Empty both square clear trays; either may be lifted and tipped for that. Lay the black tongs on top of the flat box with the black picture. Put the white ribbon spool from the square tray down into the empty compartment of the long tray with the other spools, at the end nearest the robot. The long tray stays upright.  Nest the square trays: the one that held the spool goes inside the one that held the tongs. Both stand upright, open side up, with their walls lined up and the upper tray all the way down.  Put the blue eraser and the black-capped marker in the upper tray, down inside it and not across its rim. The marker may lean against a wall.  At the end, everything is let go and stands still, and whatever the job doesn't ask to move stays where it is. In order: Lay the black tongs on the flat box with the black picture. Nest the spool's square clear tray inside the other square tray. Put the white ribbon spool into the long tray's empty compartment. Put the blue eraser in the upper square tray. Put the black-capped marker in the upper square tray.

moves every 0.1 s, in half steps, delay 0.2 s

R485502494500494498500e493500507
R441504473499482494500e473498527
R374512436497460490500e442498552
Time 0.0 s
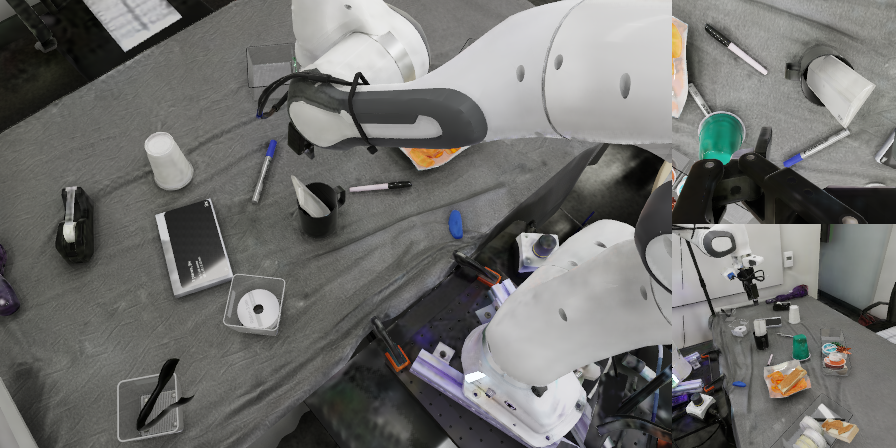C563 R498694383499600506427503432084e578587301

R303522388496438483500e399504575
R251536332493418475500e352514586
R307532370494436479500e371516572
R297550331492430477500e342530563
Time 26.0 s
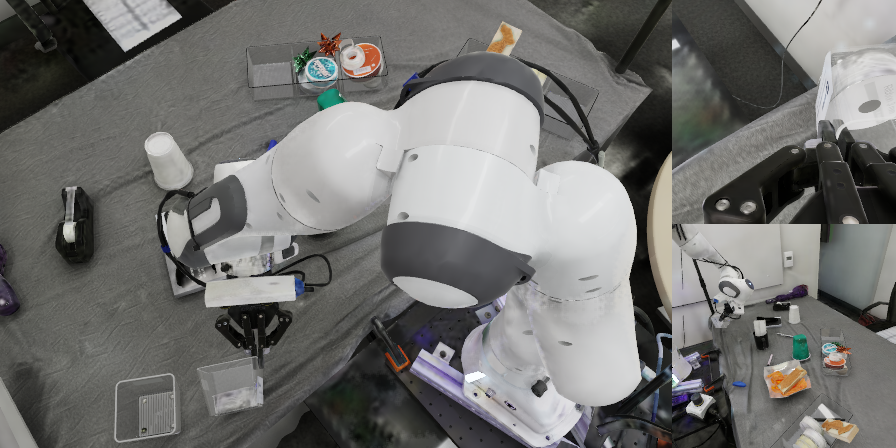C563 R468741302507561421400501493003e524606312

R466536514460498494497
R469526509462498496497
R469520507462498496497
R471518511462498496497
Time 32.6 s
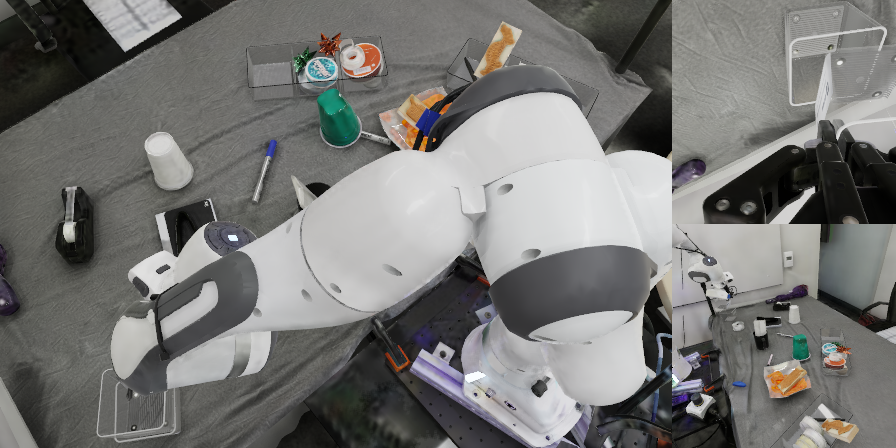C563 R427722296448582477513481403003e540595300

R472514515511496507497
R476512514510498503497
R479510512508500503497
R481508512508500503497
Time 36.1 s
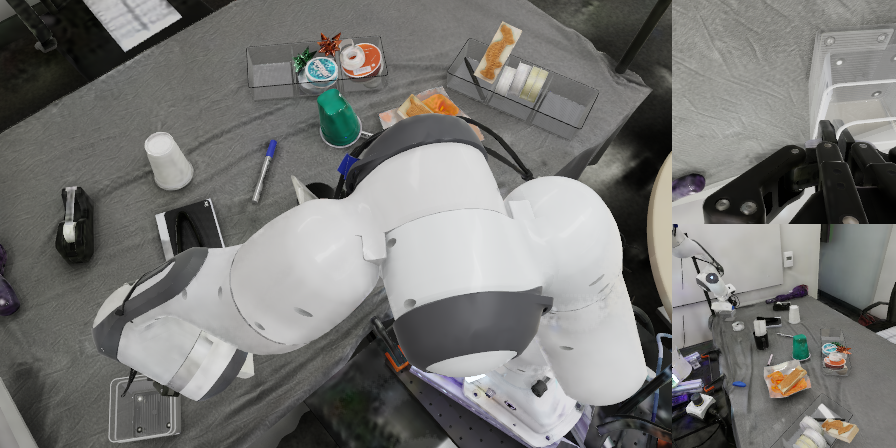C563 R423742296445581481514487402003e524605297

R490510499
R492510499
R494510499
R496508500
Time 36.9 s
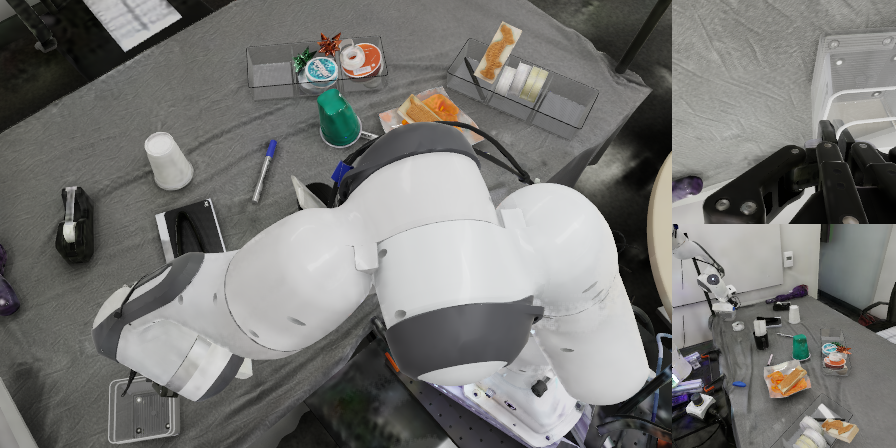C563 R422743296444581481515487402003e523607296

hold
R500498500500502500540
R500498500500502500540
R500498500500502500540
R502500500500500500540
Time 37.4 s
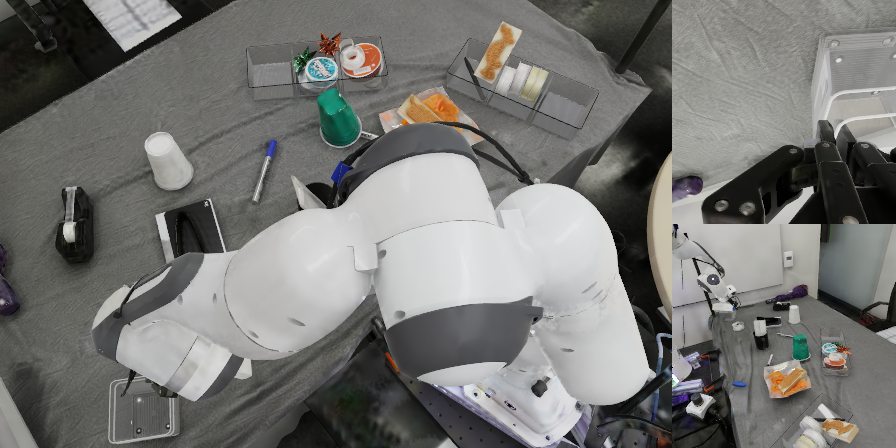C563 R422743296444581481515487402013e523607296

R504500500502500500540
R504500500502500500540
R504500500500500500540
R504502500500500500537
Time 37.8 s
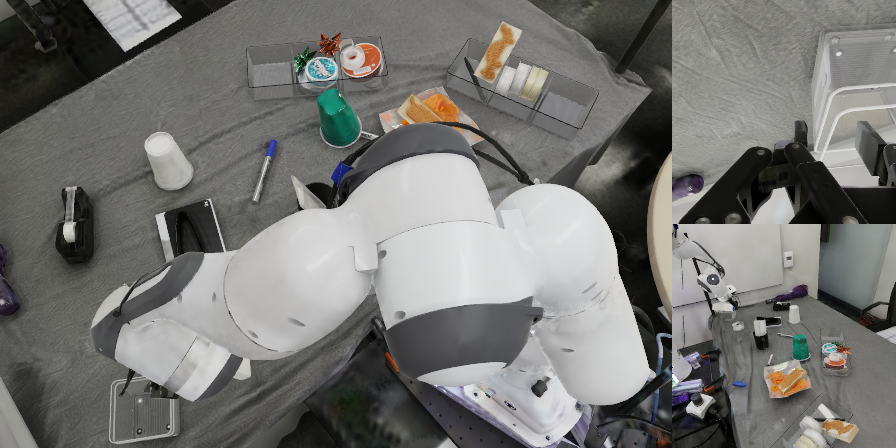C563 R421743296444580481515487402047e523607295

R504502500500500500529
R504502500500500500520
R504502500500500500512
hold
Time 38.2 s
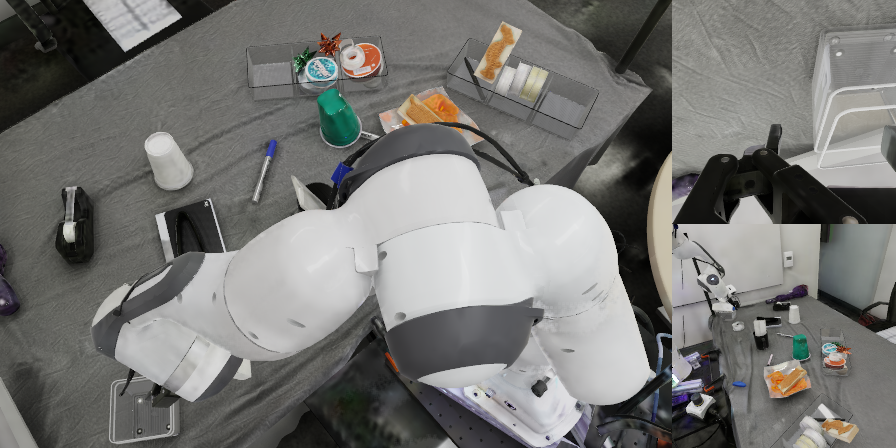C563 R421743296444580481515487402080e523607295

hold
hold
hold
hold
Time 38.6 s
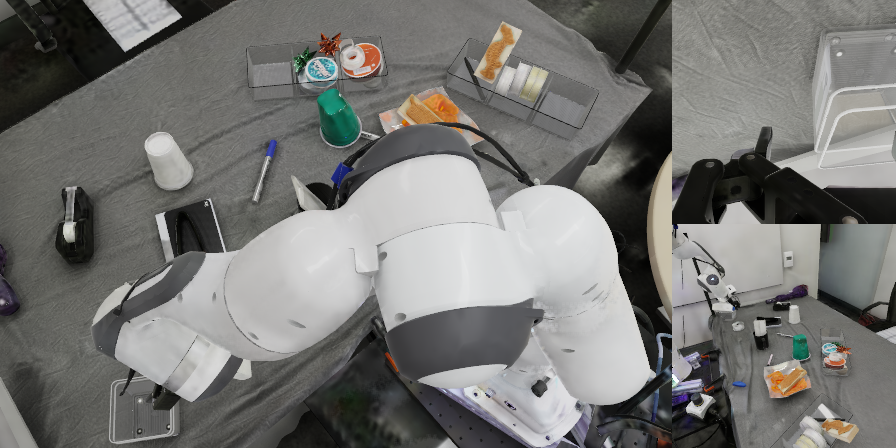C563 R422743296444581481514487402084e524606296

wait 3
R523462507
R549428515
R563424527507486495500
R569428536511474489500
R564454541516466486500
R558480539518462482500
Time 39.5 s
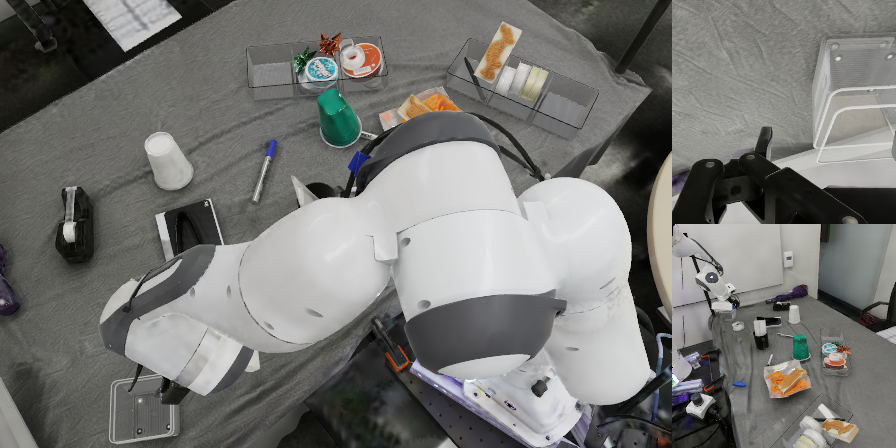C563 R427737300446582481521491403084e528602297

R553500534516460480500
R549510532516458480500
R544510535518458480500
R542508537518458480500
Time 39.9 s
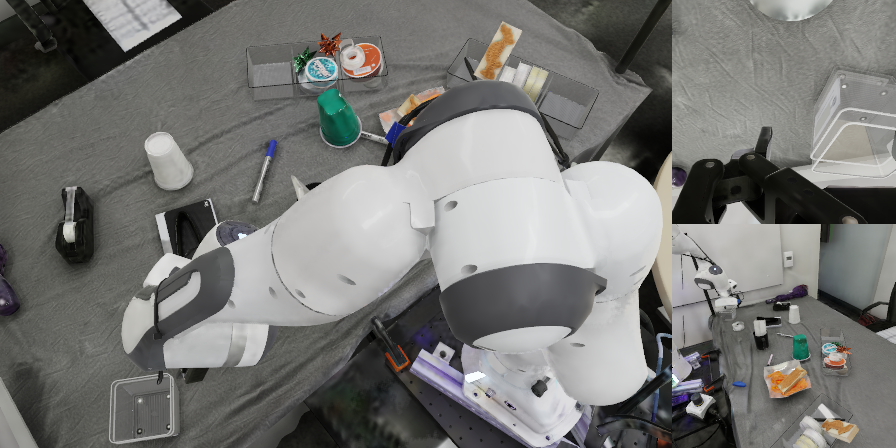C563 R435737307460589480544499410084e534598301

R540502537518458480500
R538500534518458482500
R537496532520458482500
R537494530520458482500
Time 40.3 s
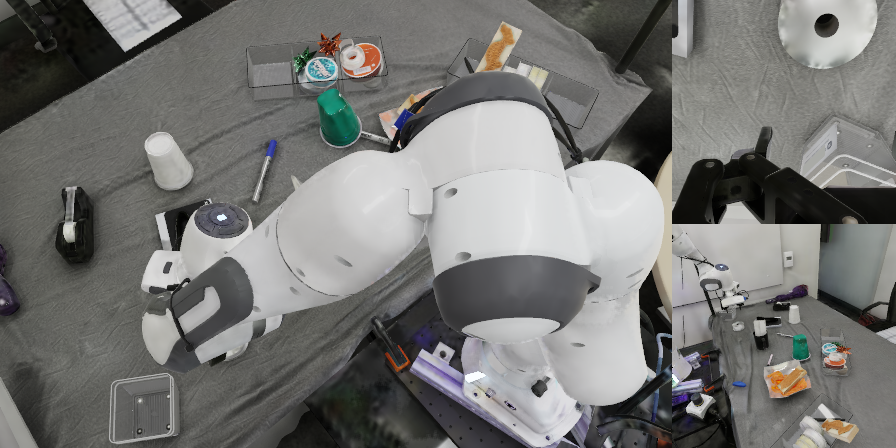C563 R440740313472594481562502422084e534598302

R537492530522458482500
R535492530522458482500
R535492532522460482500
R533492532522462482500
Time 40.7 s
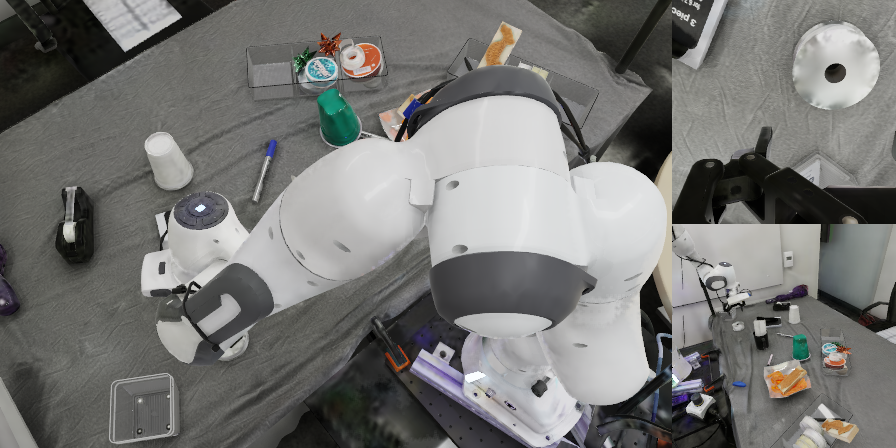C563 R446741319487598487581504442084e535598303

R524490523515472488500
R516496518513480491500
R509500513509484493500
R509504511509486493500
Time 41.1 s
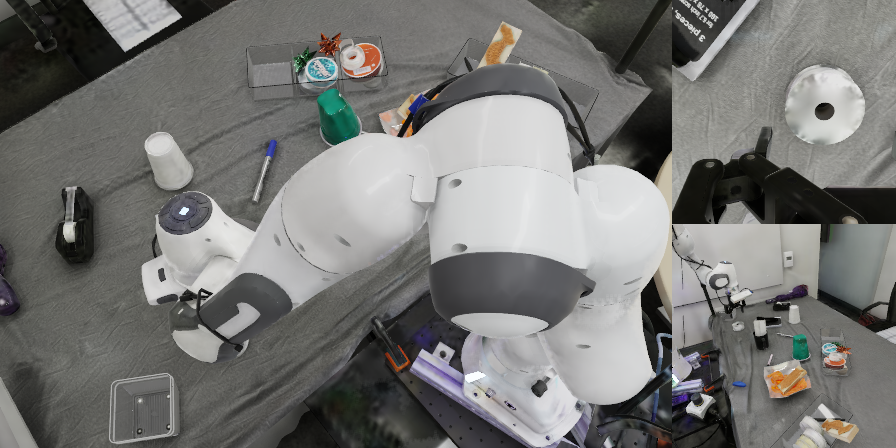C563 R449742323494600493589502455084e535598303

R507508513509486495500
R504512515509486495500
R504516515511486495500
R504518515511486495500
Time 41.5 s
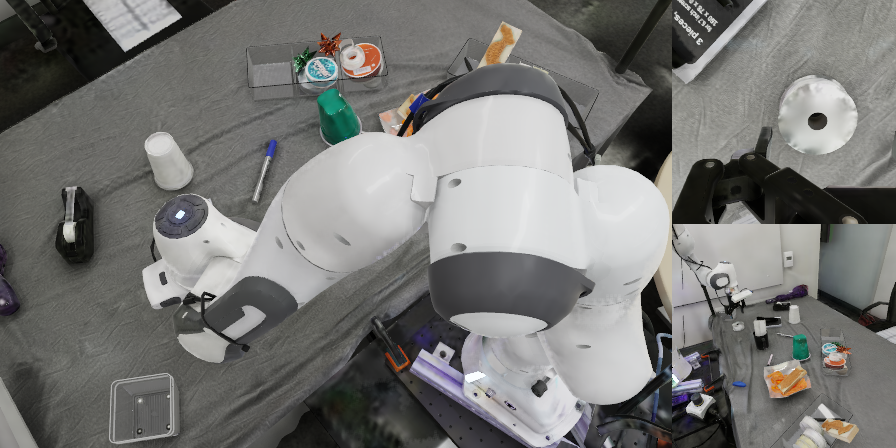C563 R451742324497600495592501460084e534598303

R500514514509488495500
R497508512506492497500
R493504509506494499500
R491500509506496501500
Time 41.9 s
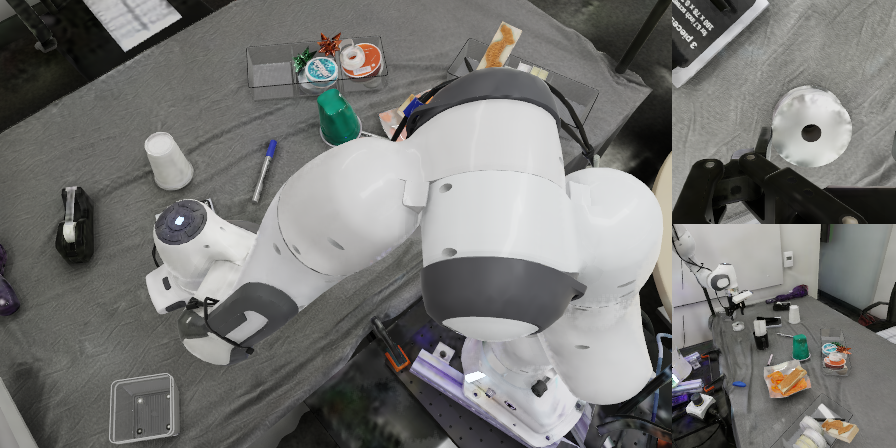C563 R453745325500600497594499465084e533598302

R489498507506496501500
R489498507
R489498505
R490498503
